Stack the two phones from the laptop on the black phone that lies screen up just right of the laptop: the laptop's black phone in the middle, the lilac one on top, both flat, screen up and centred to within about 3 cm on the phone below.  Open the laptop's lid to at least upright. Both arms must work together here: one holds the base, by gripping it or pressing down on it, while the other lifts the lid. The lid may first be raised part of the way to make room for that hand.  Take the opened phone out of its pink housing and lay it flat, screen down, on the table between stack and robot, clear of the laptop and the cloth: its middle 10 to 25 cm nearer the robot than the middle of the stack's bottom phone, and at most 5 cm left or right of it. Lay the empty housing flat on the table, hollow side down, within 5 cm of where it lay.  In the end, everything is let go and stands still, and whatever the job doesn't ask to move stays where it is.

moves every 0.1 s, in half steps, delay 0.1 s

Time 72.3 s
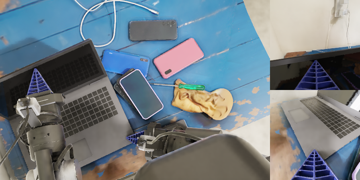C581 R492747251413548509509497600000e609682221 L432691297475507597597500525000e468690165

R506508496 L498508499
R506508496 L500504500
R506508496
R506508496 Le491498496
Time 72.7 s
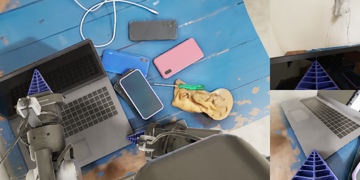C581 R492747251413548509509497600000e609682221 L432692297475508597597500525000e468690165

R506508496 Le491498496
R506508496
R506508496
R506508496
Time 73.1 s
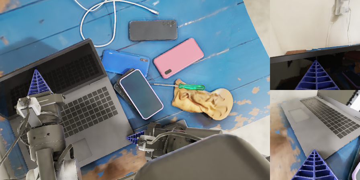C581 R492747251413548509509497600000e609682221 L432693297475508597597500525000e467689165

R506508496
R506508496
R506508496
R506508496
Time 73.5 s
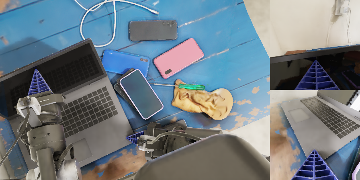C581 R492747251413548509509497600000e609682221 L432693297475508597597500525000e467689165

R506508496
R507500499 L502500495
R509494500 L505500489
R521478507499500497514 L508500477502500501514
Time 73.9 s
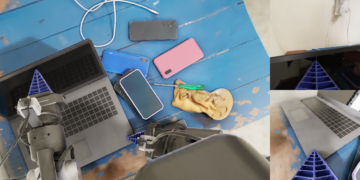C581 R493747251413549509509497600000e609681221 L432693296475508597597500525000e467689164

R526462516499502497508 L512498468502500501506
R531458528496502498519 L514500465500500500525
R539462531496502500514e539474525 L515496467500500500522
R541466534496502498525 L514494469500500500536
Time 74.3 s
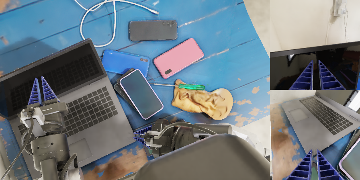C581 R499741254415552508509500600017e615677222 L435692291475507597597500525021e469687158

R539466531495504498517 L511494470500500500524
R538468528495504498522 L511496472497500501531
R537470526496502498515 L511496476497498501521
R532472526496502498520 L510496478500498500525
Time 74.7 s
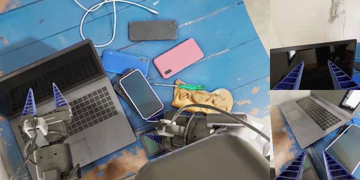C581 R508736260416554508511504599047e622672227 L437691285475507597597500525064e472683153

R530474525495504498514 L507496479501500498516e497484477
R528476521495504498518 L506498483500500500518e492486479
R527478519495502498512 L507496485499500502511
R526478516495502498515 L505498489500500500511
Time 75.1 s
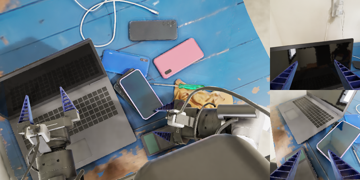C581 R515732264418557507514508599071e627666231 L439691281475507597597500525092e473681149

R523478517495502498510 L504498491500500500507
R519480515495502498512 L503500493500500500506
R516484514497502497508 L502498495
R507488508498502499505
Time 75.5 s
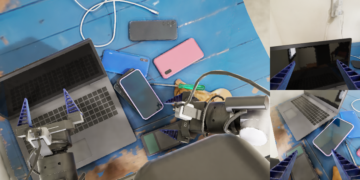C581 R520729268420559506516512598087e630661234 L440690280475507597597500525102e473680148

R506488505496502500507
R508488506496502498506
R506488507
R505490504496500498505
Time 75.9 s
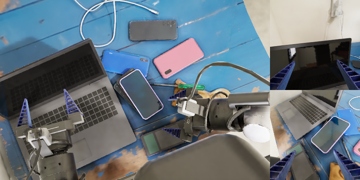C581 R522728269421561506518514597095e631659236 L440690280475507597597500525103e473680147

R505490502494502499505
R502490505
R503490503496502498500
R503492503495502498500
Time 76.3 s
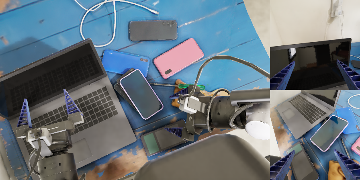C581 R524727270422562505520517597099e632657237 L440690280475507597597500525103e474680147

R500490504495502498500
R501492503495502498500
R497492501
R496494500 Le490498498
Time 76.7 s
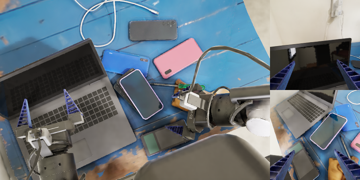C581 R525726271424564504522520596099e632657238 L440690280475507597597500525103e473679147

R496494498 Le490498498
R496494498
R496494498
hold
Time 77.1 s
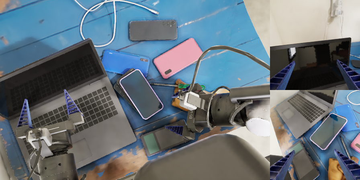C581 R525726271423564504521520596099e632657239 L440690280475507597597501525103e473679147

hold
hold
hold
hold
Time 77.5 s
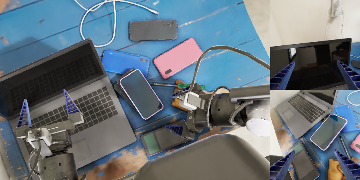C581 R524726271423564504521520596099e632657239 L440690280475507597597500525103e472679147

hold
hold
hold
hold
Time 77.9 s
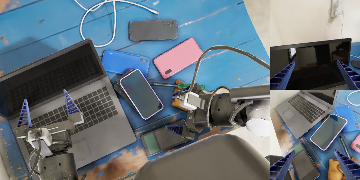C581 R524726271423564504521520596099e632657239 L440690280475507597597500525103e472679147

hold
hold
hold
hold
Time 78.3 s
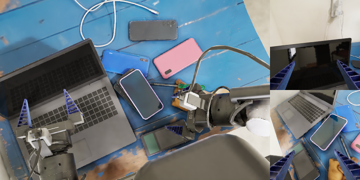C581 R524726271423564504521520596099e632657239 L440690280475507597597500525103e472679147

hold
hold
hold
hold
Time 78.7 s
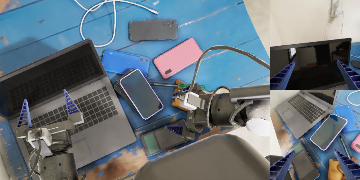C581 R524726271423564504521520596099e632657239 L440690280475507597597500525103e472679147

done
